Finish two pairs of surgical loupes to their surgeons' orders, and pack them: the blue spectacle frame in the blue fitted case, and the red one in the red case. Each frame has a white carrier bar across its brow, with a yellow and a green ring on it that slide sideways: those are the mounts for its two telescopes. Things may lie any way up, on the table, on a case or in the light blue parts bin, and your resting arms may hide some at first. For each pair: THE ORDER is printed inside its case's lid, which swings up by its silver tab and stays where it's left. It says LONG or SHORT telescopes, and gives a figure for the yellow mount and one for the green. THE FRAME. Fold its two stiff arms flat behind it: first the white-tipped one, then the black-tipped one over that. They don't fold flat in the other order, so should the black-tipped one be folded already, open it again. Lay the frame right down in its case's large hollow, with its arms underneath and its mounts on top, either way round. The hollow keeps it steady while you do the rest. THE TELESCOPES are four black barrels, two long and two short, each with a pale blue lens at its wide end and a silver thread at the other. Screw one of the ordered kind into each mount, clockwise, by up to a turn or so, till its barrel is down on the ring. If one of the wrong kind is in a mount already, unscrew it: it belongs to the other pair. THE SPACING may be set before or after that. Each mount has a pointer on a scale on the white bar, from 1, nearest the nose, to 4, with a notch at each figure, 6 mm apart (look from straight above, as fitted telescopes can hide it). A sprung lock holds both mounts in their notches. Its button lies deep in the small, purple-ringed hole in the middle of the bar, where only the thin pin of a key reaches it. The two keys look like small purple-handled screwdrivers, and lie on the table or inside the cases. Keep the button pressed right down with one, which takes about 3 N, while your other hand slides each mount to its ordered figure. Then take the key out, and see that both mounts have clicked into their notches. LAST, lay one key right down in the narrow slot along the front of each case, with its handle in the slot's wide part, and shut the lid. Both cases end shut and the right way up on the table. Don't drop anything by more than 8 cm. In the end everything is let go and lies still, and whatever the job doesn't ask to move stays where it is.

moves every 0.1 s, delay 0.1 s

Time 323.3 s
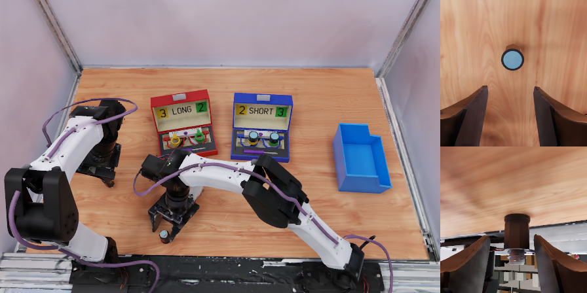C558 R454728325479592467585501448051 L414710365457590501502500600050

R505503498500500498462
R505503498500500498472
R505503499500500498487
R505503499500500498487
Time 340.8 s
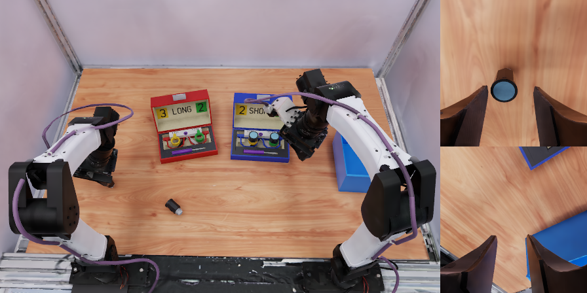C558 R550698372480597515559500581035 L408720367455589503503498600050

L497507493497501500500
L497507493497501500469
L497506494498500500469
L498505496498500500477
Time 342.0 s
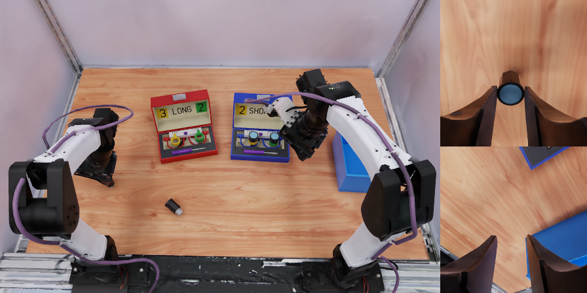C558 R550698372480597515559500581035 L407721366455589502504500600030

L499504496
L499504496
L499504496
L499492492497499500490
L500479488495500500490
L515469497496504500490
L529460510498509500490
L540463523502512500490
L545474525502512500490
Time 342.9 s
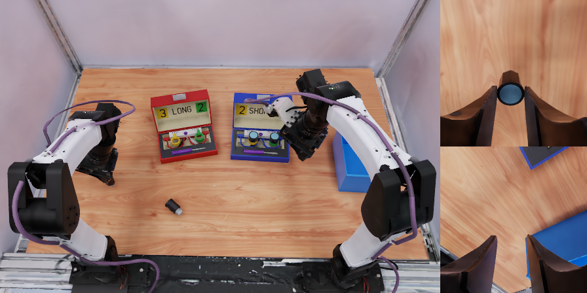C558 R550698372480597515559500581035 L413713368455589504513502599030

L542486521500510500490
L529491515500506500490
L530488518502506499490
L533486521504507499490
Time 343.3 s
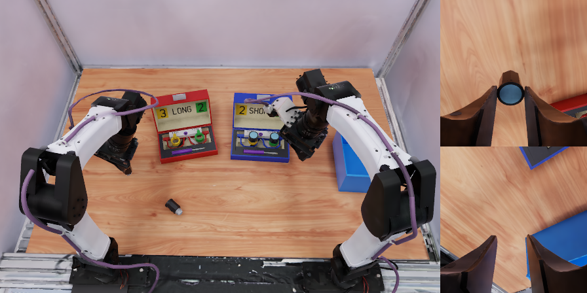C558 R550698372480597515559500581035 L425711373456589507525504597030

L541484526504509499490
L534487521504507499490
L533488520503507499490
L533488520503507499490
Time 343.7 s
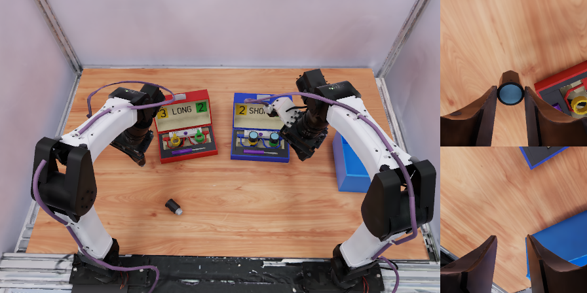C558 R550698372480597515559500581035 L434710379457589513534503594030

L540486525503509498490
L535488521503508498490
L534488519503508498490
L534487519502509499490
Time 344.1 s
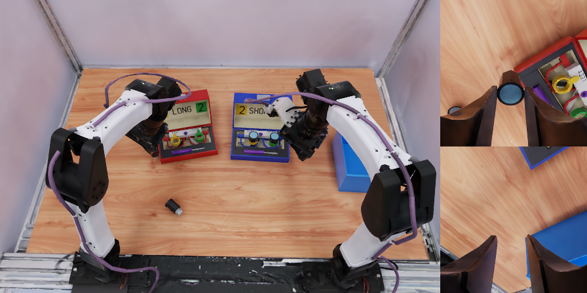C558 R550698372480597515559500581035 L444708386459589518541501591030

L542485523502512498490
L536487518502511498490
L535488516501511499490
L535488516501511499490
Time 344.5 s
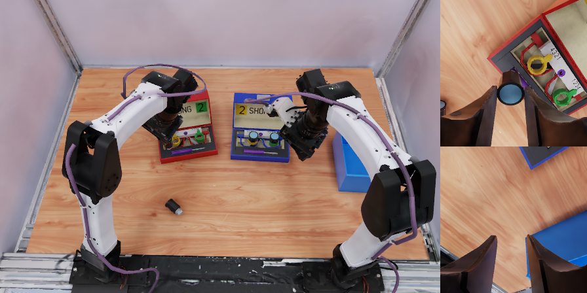C558 R550698372480597515559500581035 L454707392462589523550499586030

L541486521501512498490
L545488521501513498490
L544488519501513498490
L534489513500511498490
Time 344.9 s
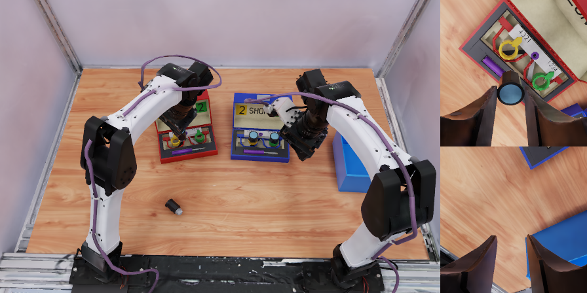C558 R550698372480597515559500581035 L465705400465589529560497580030

L529492512502509497490
L524495511503507496490
L524496514505506495490
L525496514505505494490
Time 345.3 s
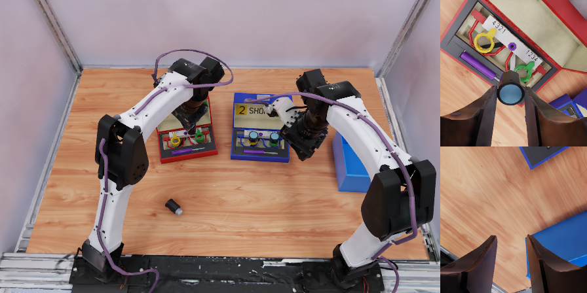C558 R550698372480597515559500581035 L470705403467589531565497576030

L523499512505504494490
L520500510505503494490
L517501508505502494490
L515503506504502495490
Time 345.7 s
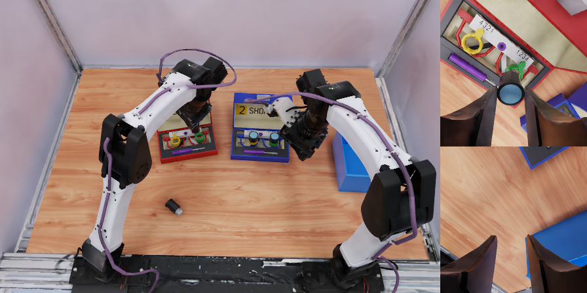C558 R550698372480597515559500581035 L473707406469589534566494575030

L512503501502502497490
L509499498501502497490
L508497495500502498490
L508497495
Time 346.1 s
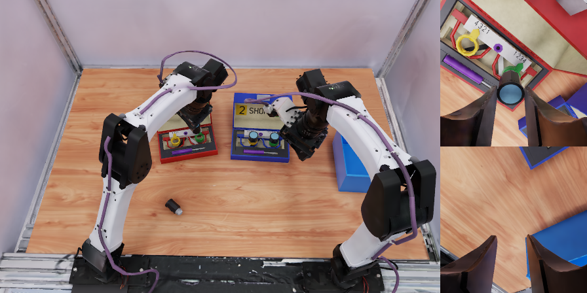C558 R550698372480597515559500581035 L473709405469589534567495575030

L509494497
L509494497501501497490
L509494497501501497490
L509494497501501497490
L509494497501501497490
L508494497
L506494499
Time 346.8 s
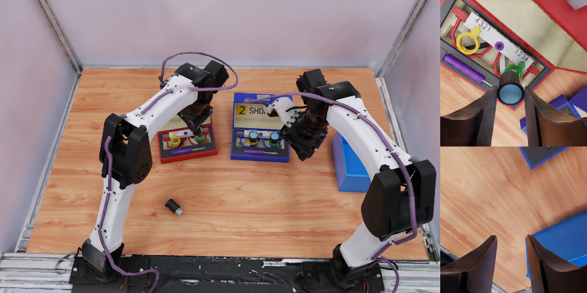C558 R550698372480597515559500581035 L474709405470589534567495574030

L503494500
L501494501
L500494502
L500494502
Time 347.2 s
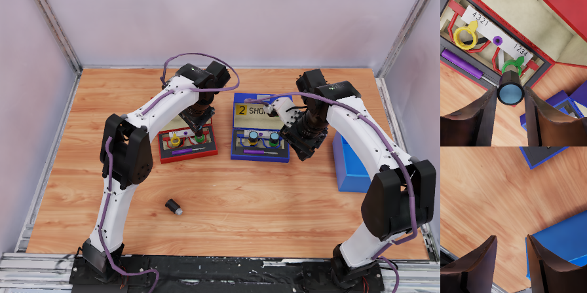C558 R550698372480597515559500581035 L475710404471590533568495573030

L500494502
L500494502
L500495502
L500497502
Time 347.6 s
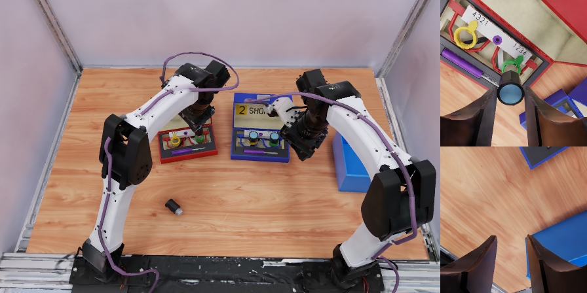C558 R550698372480597515559500581035 L475708404471589534568494573030

hold
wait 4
L501503506502500498490
L502508510504500496490
L502508510504500496490
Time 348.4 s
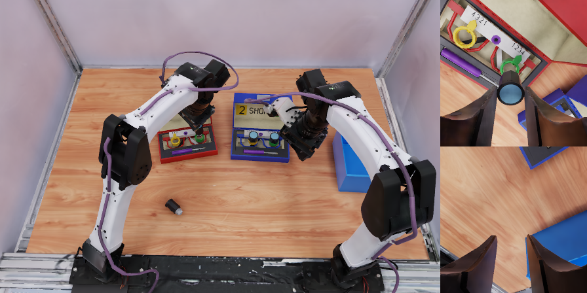C558 R550698372480597515559500581035 L476708405473589536567491573030

L499509502501500499490
L495507497498500501490
L494507494497500502490
L494510494497501503490
